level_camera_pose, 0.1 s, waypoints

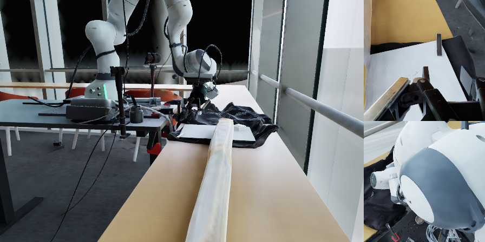R 38 242 1068, -31 62 -72, -92 -1 39, 46. Camera 325, 0 24 97, 100 0 0
R509561517469562428408499539046

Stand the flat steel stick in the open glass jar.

R504563509465552422409499541045
